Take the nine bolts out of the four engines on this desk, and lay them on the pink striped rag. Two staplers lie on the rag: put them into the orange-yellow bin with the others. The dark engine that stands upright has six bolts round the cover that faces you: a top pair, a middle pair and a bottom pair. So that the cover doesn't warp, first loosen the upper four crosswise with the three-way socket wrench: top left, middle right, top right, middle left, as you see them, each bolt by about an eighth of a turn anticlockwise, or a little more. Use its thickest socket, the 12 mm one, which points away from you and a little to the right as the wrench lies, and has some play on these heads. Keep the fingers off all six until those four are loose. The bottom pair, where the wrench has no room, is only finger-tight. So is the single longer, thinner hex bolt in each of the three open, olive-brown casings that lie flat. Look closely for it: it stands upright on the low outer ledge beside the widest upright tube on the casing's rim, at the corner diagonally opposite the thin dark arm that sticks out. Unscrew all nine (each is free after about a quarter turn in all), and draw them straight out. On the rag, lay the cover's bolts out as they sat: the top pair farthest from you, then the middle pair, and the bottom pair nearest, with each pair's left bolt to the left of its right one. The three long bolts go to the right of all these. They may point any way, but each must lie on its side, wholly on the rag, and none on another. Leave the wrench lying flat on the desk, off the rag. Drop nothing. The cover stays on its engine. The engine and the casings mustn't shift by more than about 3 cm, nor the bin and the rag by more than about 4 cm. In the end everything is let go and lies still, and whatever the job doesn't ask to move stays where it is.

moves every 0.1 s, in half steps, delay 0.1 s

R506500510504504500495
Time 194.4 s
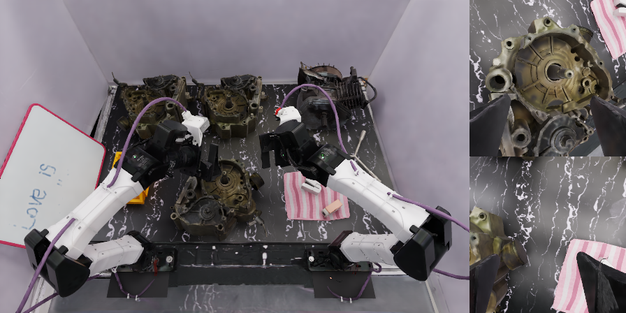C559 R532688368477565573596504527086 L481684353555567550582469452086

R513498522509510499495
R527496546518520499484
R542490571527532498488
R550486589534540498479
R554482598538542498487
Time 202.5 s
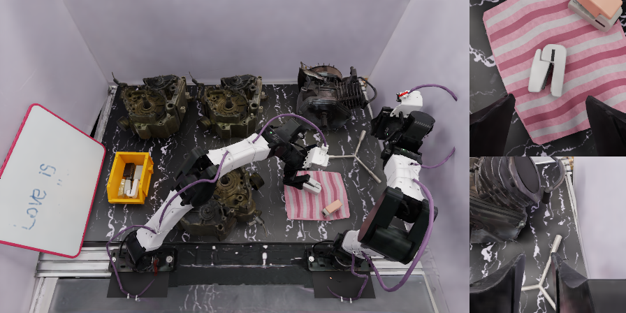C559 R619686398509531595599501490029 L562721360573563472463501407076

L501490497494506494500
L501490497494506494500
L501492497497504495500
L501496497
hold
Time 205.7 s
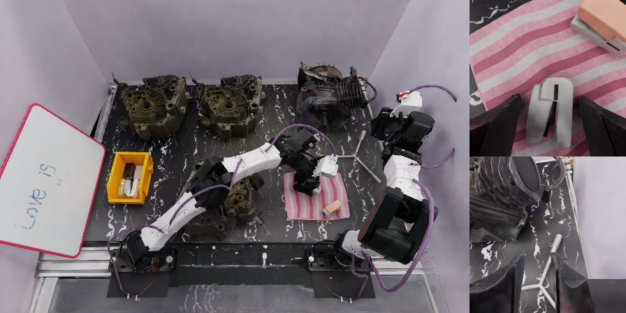C559 R619687398509531594599501490029 L573731357572560466458500409062

L498500504
hold
hold
L498500501500500500463
L498500501500500500463
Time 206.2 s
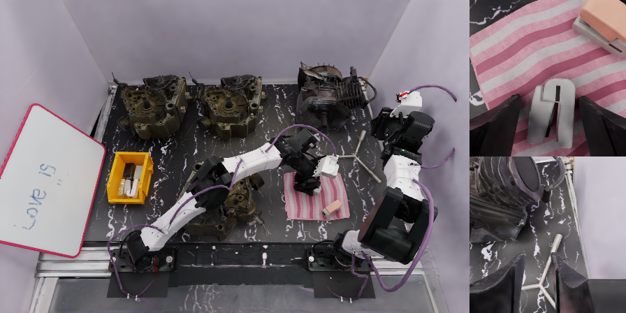C559 R619687398509531595599501490029 L573731357572560467458500409053

L499500498500502500473
L499500498500502500484
L499500498500502500484
L499500498498502501484
hold
hold
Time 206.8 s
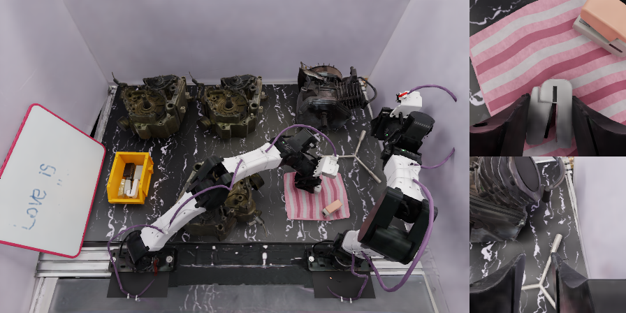C559 R619687398509531595599501490029 L573731357573560467459500409042

L498500497
L498500497
L498500497
L498500497
hold
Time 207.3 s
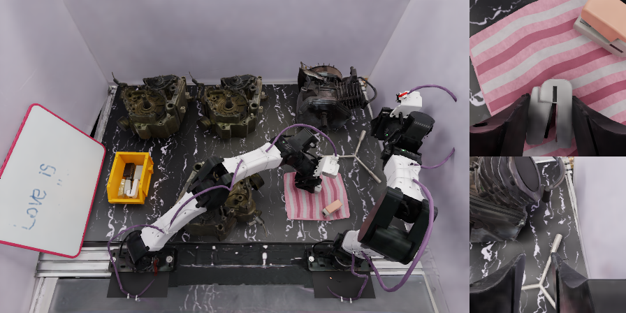C559 R619687398509531595599501490029 L573731357572561467458500409042

L498500497
hold
L500500496
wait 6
L496488500
L491476501
L473442497
L455410491
L424380494500490500490
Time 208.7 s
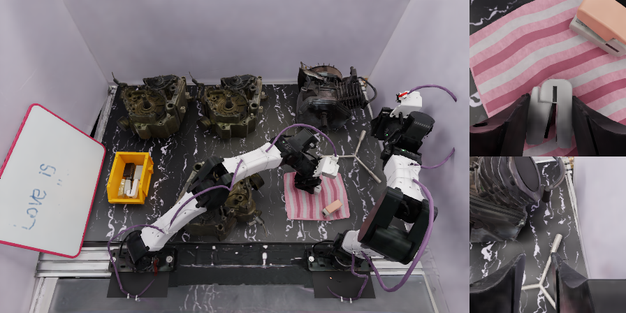C559 R619687398509531594599501490029 L571731355570562464457497410042

L405348505504480495490
L431360517507482489490
L430358539512470486490
L425376549513462487490
L391400544505452497490
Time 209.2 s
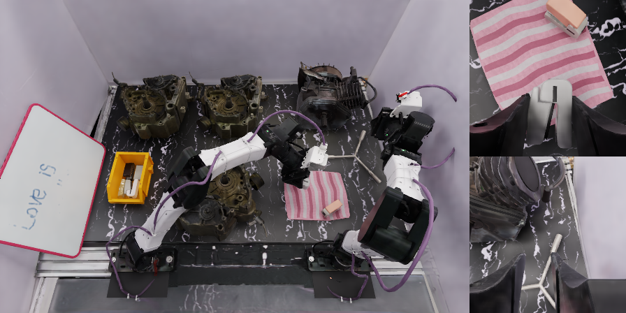C559 R619687398509531594599501490029 L555711354573561469465495406042

L381390550508446498490
L381374559513442495490
L380374557513442495490
L389396547511446496490
L397424538508450498490
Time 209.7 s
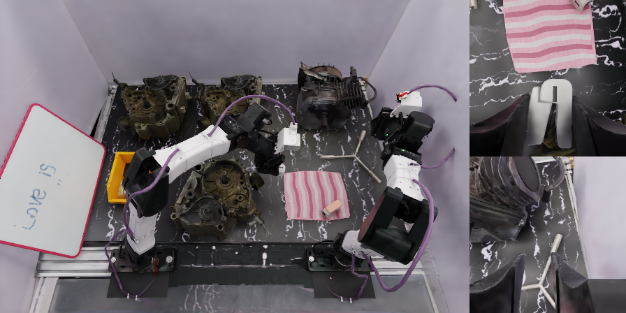C559 R619687398509531594599501490029 L530691361579562494496496400042

L402448530505452501490
L428468524504462502490
L425468523504462502490
L417466521504462502490
L400466520505456504490
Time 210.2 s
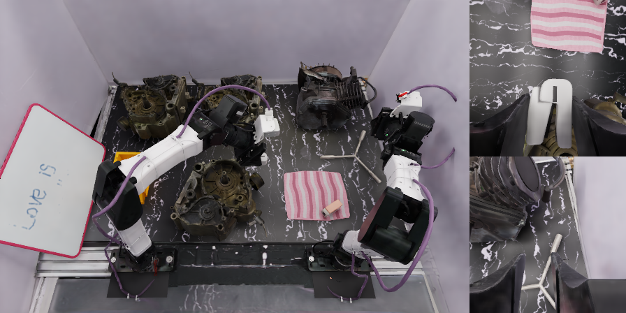C559 R619687398509531594599501490029 L518686362578563506512495401042

L416466519506462503490
L417466517507462500490
L414472516505462501490
L399482513502456503490
L419484516505462504490
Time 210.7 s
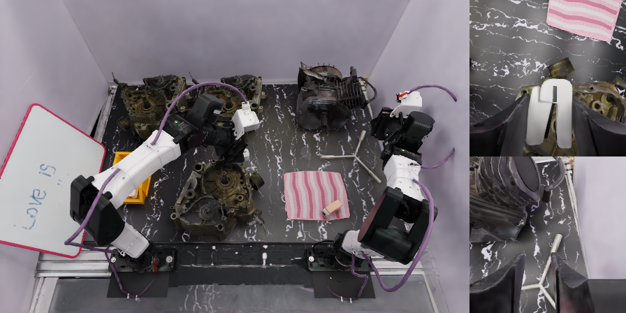C559 R619687398509531594599501490029 L501681363574564522533495406042

L419482513506462503490
L416486510505462504490
L397494510503456505490
L417492512503462505490
L416492508505462504490
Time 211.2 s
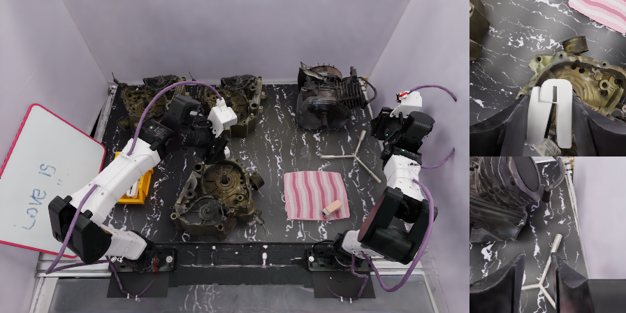C559 R619687398509531594599501490029 L488679363568565534548495412042

L415496506504462502490
L396504506502456503490
L416502508503464505490
L419500504505464504490
L418506502505464504490
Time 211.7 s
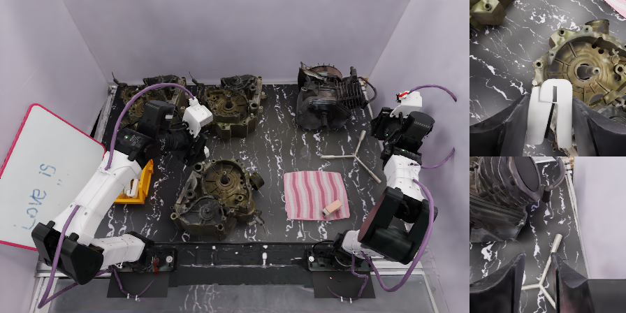C559 R619687398509531594599501490029 L475677362562565545562496421042

L399514502503458505490
L416508503503464505490
L419508501503464505490
L417516498503464505490
L400528496501458506490
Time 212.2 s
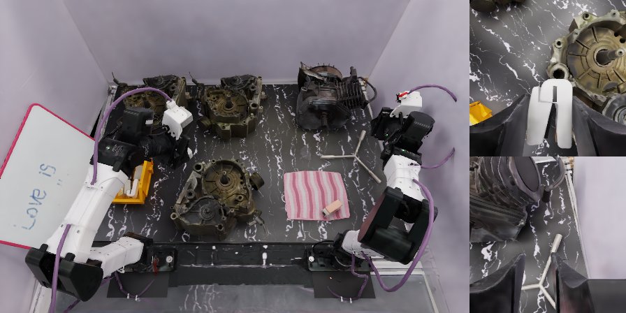C559 R619687398509531594599501490029 L461679361552566554575496434042

L418520495501466506490
L423520495504468507490
L420524494504468507490
L403536490502462508490
L420526491504470507490
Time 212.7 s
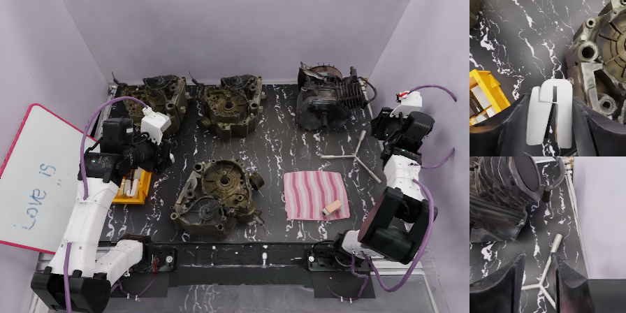C559 R619687398509531594599501490029 L445683358539567563587495452042

L427528490504474507490
L428532489504474507490
L415544485501470506490
L432534487504476507490
L435532488504480507490
